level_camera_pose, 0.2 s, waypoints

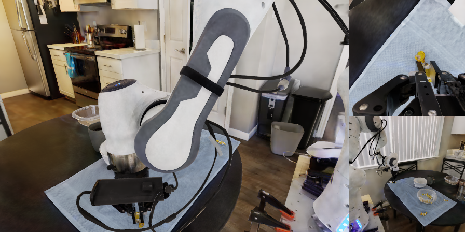R -95 452 381, 2 100 0, -100 2 -5, 13. Camera 502, 0 41 91, 100 1 0
R476613345502600500400502495013

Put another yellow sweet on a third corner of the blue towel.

R473618343500600500400500495000
